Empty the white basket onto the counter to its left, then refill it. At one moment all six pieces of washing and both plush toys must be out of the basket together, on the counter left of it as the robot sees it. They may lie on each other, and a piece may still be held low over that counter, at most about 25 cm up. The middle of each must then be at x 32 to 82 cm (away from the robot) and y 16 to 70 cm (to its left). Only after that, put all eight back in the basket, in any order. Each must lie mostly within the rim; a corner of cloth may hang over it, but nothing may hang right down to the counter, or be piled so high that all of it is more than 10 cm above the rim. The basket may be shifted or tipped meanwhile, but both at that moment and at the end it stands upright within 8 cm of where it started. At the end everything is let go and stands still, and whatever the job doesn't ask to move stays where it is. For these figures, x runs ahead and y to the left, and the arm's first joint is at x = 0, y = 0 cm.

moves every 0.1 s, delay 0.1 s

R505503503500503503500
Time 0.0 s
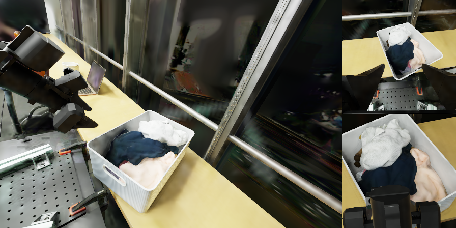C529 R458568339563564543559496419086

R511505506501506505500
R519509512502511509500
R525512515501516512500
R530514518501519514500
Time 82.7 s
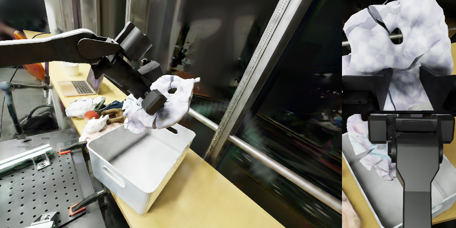C529 R506553353571557541551497414046

R500494499
R500495498
R500497499
R500497499
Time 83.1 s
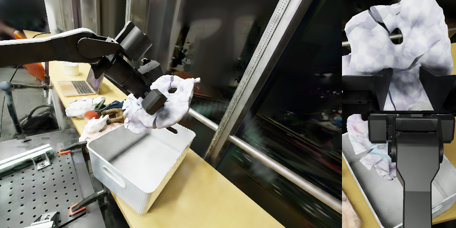C529 R506552353572556541551497414046

hold
hold
hold
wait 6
R491500507500498500490
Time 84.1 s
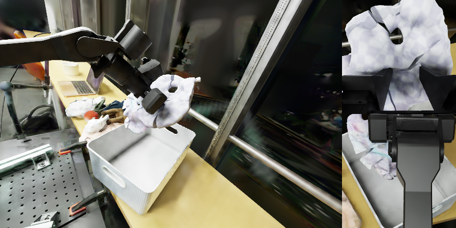C529 R506552353572556541551497414046

R483500514500496500490
R470500526500492500490
R461501533500490500490
R455502538500488500490
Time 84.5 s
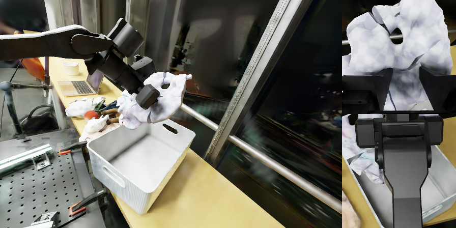C529 R496552363568556547559496420046

R453502540500487500490
R452501541500487501490
R452501540499487501490
R452501540500487500490
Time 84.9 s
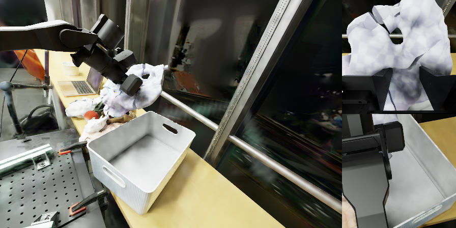C529 R477553380557557559573497432046

R452503541500487500490
R452503540499487501490
R452500540500487501490
R452502541500487501490
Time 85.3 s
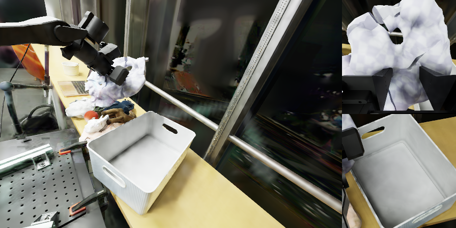C529 R457553397545558568584497447046

R452501541500487500490
R454507538498488501490
R456514535496489502490
R470531522490492504490
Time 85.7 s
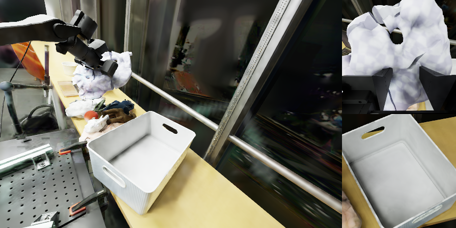C529 R438556414532560573593497462046

R482545509485496506490
R493549501484499506490
R498547498485500506490
R500539499490500504490
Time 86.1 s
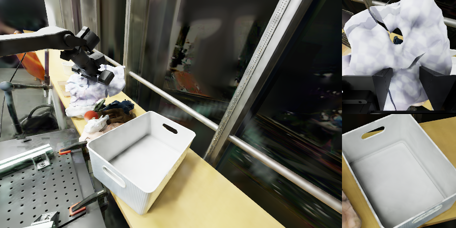C529 R433575415524576560594497466046

R501534501493500503490
R502529504496500502490
R502526505497500501490
R502515502
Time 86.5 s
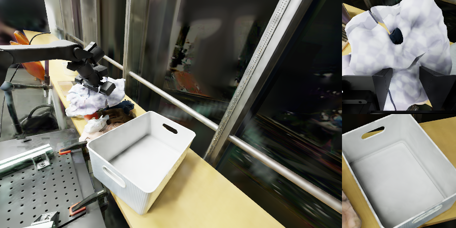C529 R434587416522581554594498466046

R500505501
hold
hold
hold
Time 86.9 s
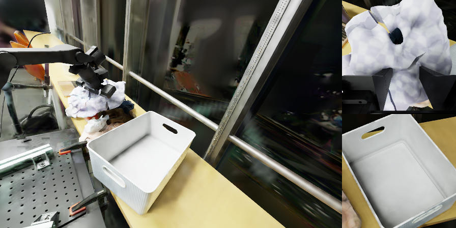C529 R434589416521581554594498466046

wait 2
R501488500503500499490
R500476500506500498490
R500457501511500496490
R500446501514500495490
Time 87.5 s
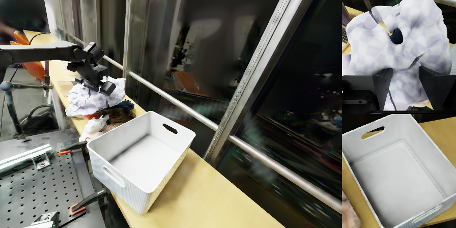C529 R434581416523577560594498466046

R505441498516501494490
R507441495516502494490
R524456481511507495490
R537470469507510497490
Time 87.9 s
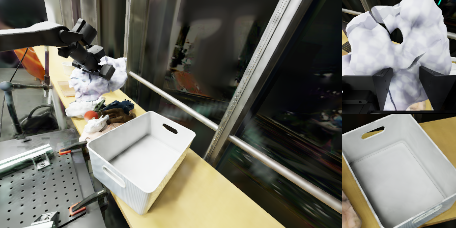C529 R438558415531561573593497463046

R547488461503513499490
R549497460501514499490
R550501459500514500490
R551501458500514500490
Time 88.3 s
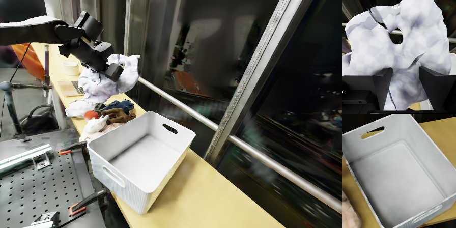C529 R458555398545559567584497446046

R550499458500514500490
R550500459500514500490
R550499459501513500490
R550500458500513500490
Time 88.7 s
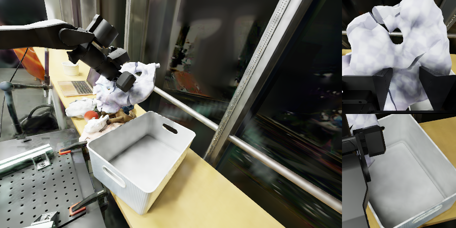C529 R478554380558558557571498430046

R550505459499513501490
R549507459499514502490
R542520464497512505474
R536532468495510507495
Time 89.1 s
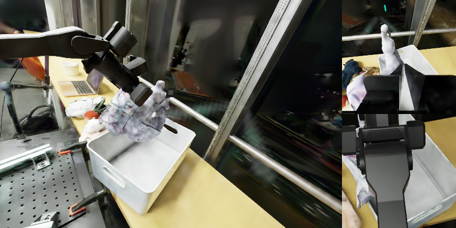C529 R497557362566561545558498418000

R523544478493507510500
R500500500500500500500
R500500500500500500500
R502502497
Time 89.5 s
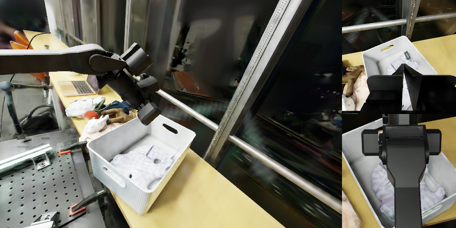C529 R500562359565564541555498417000

R506510494498502502500
R501504500
R499498501
R500501499
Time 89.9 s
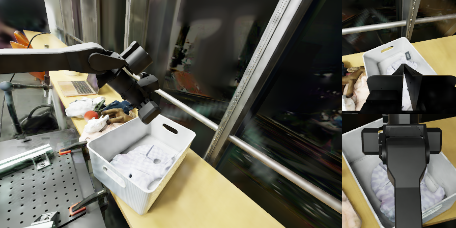C529 R502566357564567538553498415000

hold
hold
hold
R499509499499500503540
R499519497497500506540
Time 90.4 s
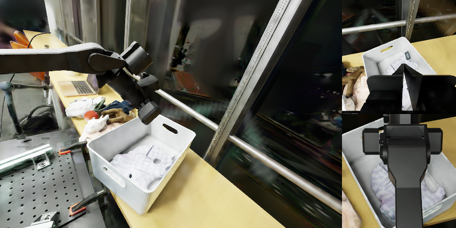C529 R502567357563567538553498415008

R498534495494501510540
R498545493491501513540
R497556491489501517537
R497560489488502518524
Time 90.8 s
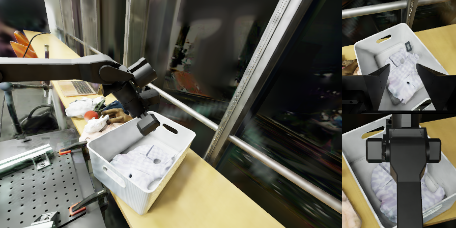C529 R500584354550581530553499415081

R497555490490502517500
R497549492491501515500
R498534494494500510500
R499523496496500507500
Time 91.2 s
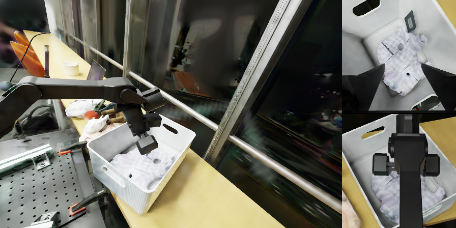C529 R498604350532593518551498414083

R500511498498501503500
R500504499
hold
hold
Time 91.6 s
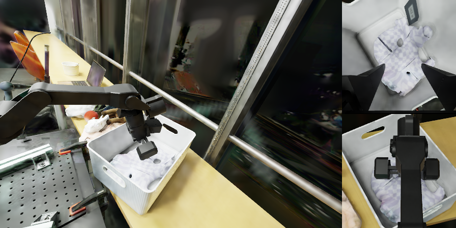C529 R498607349530594516551498414083

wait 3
R502513500499499502500
R503523501498499504500
R503535502497500505500
R503537501497500505500
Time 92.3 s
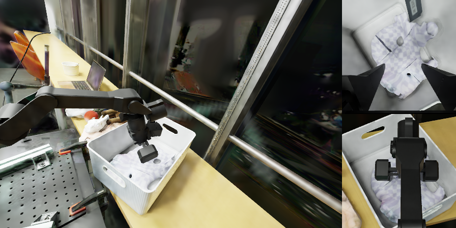C529 R498614349526596514551498414083

R502534501498500504500
R501530501498499504500
R501528501498500503500
R501527500498500503500
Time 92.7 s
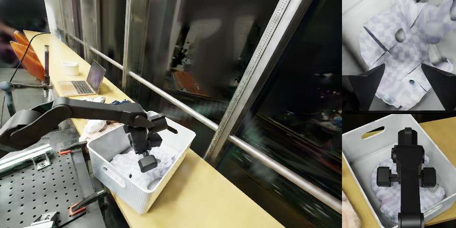C529 R499627350521597511552498414083

R500526500499500503500
R500524500499500502500
R500517500499500502460
R498512500499500502460
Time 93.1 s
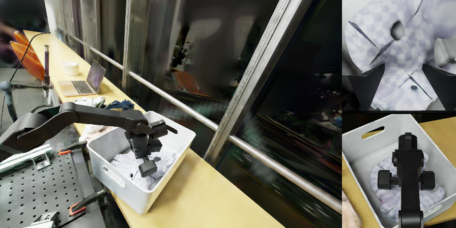C529 R500631350521597512552499414071

R497511499498500502460
R497511498498500502460
R497508499499499502470
R498506499500499502480
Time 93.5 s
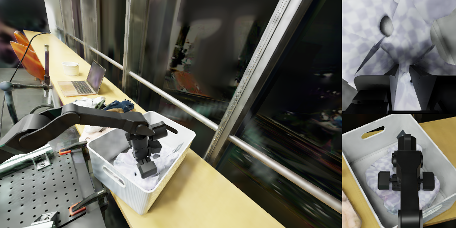C529 R499634350520598510552498414008

R498505499500500501492
R499503500500500501494
R499503499499500501494
R499503499499500501494
